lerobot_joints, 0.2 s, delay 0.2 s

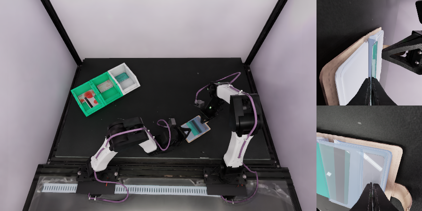R joints 6 112 70 -61 -18 -36, 284 -227 24, -23 28 -93, 58 -73 -37, 0. L joints -67 126 48 58 -13 -93, 228 -147 24, 56 -75 -35, 19 -29 94, 0. Camera -171 -12 956, 51 3 -86, 2 -100 -2
{"right_j1.pos": 5.6, "right_j2.pos": 111.5, "right_j3.pos": 70.3, "right_j4.pos": -61.2, "right_j5.pos": -18.2, "right_j6.pos": -35.5, "right_grip.pos": 0, "left_j1.pos": -67.0, "left_j2.pos": 126.4, "left_j3.pos": 47.7, "left_j4.pos": 57.9, "left_j5.pos": -12.9, "left_j6.pos": -93.3, "left_grip.pos": 0}

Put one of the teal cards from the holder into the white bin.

{"right_j1.pos": 5.7, "right_j2.pos": 112.6, "right_j3.pos": 69.9, "right_j4.pos": -59.9, "right_j5.pos": -16.6, "right_j6.pos": -35.6, "right_grip.pos": 0, "left_j1.pos": -67.0, "left_j2.pos": 125.7, "left_j3.pos": 47.3, "left_j4.pos": 58.1, "left_j5.pos": -11.4, "left_j6.pos": -93.7, "left_grip.pos": 0}
